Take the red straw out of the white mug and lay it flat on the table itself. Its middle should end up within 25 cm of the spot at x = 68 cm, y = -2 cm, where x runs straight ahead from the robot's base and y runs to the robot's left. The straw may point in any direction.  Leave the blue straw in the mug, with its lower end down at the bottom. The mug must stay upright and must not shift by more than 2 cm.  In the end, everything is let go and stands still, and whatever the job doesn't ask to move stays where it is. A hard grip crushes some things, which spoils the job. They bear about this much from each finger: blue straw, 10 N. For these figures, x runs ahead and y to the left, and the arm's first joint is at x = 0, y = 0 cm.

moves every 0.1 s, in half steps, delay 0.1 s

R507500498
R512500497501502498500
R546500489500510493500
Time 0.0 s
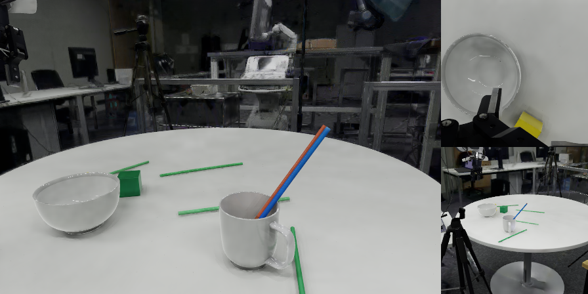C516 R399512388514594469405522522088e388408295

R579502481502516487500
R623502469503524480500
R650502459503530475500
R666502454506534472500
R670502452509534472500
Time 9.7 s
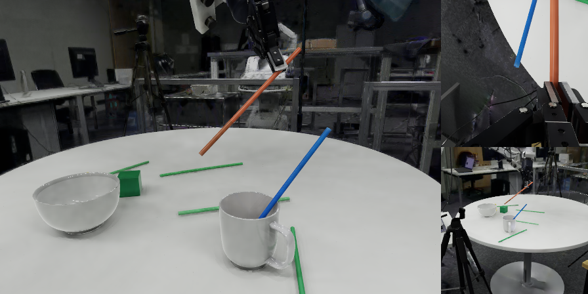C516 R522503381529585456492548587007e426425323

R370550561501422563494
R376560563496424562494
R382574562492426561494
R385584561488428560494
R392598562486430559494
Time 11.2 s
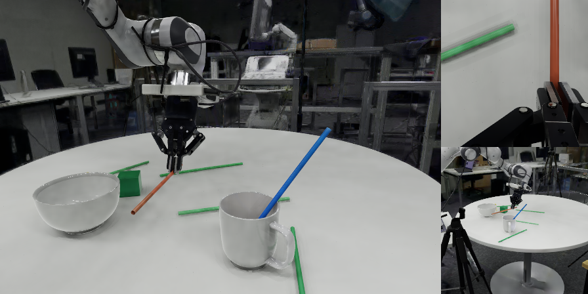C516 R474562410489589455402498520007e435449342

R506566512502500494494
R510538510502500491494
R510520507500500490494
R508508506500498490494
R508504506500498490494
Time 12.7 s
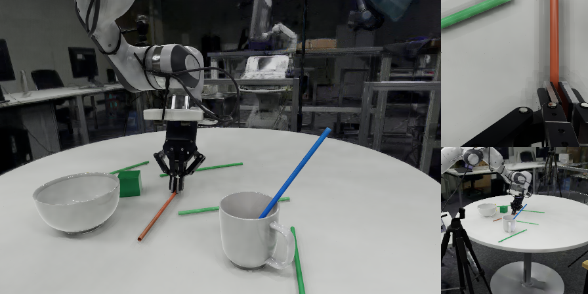C516 R474573412492589455402500519007e436456345

R497498498
R497498498
R498496499
R498496499
R498496499
R498496499
R498496499
R498496499
R498496499
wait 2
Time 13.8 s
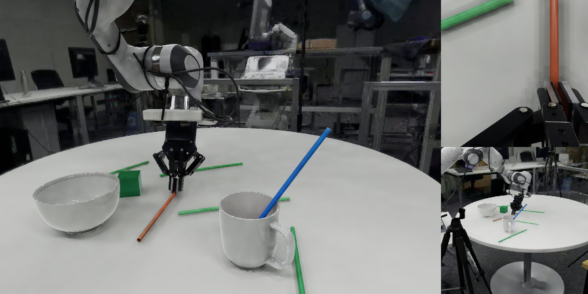C516 R474573412492589455402500519007e436455345

hold
hold
hold
R499500502500502500515
R500500500500502500515
R502498501500502500525
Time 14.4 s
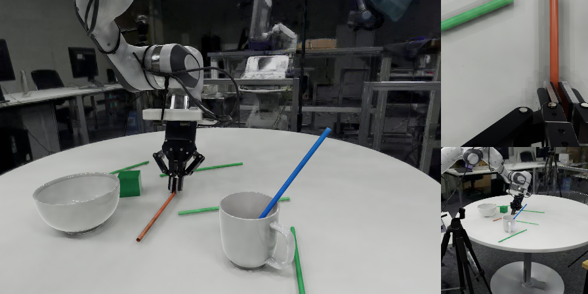C516 R474573411491589455402500519011e436455345

R500494503500500500516
R501478506500500500522
R500462507500500500514
R502434511500500500534
R500410513497500500526
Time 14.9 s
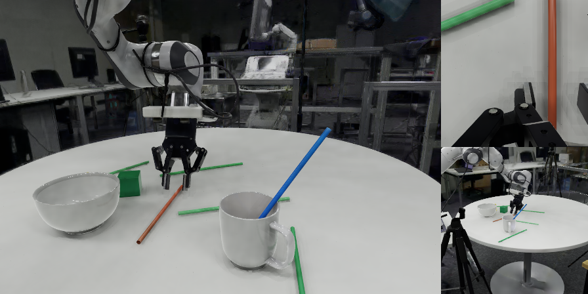C516 R474570413492590457402501519049e435453344

R500392513496500502539
R500384517498500503531
R500402517496500505522
R498422513498500506514
R497456510498500506505
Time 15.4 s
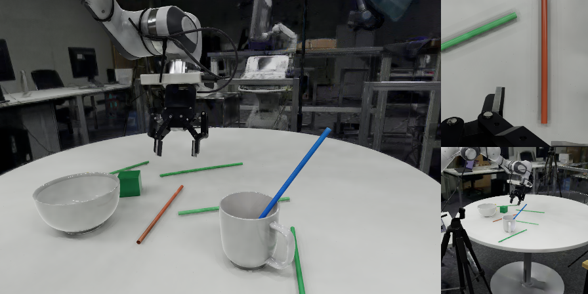C516 R475551415494590457402503520088e433448342

R495480506497498508500
R495494504497498508500
R494498505497498508500
R494500505497498508500
R494500505497498508500
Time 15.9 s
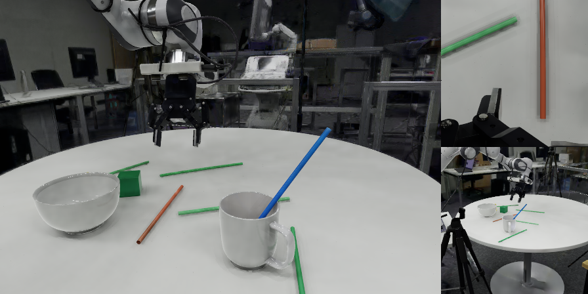C516 R475548415493590456402502520088e433447342

R497500508
R501502508
R503504510
R504502505
R503502502
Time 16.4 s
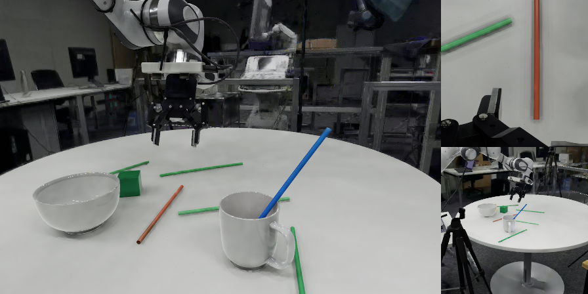C516 R474548416491589455402499520088e433449343

hold
hold
R500498497
R500498497
hold
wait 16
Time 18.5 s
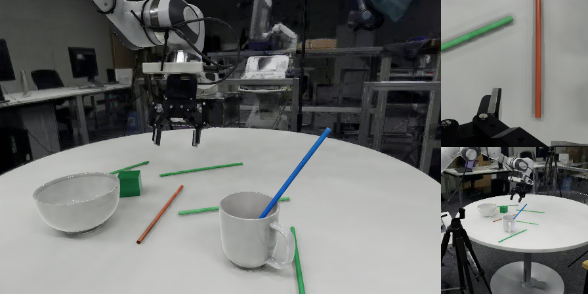C516 R475548416491589455402500519088e433449344

hold
hold
hold
hold
hold
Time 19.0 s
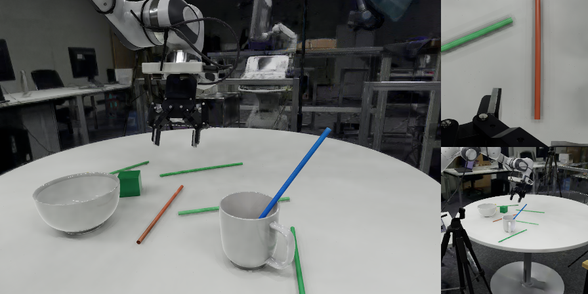C516 R474548416491589455402500519088e433449343

done
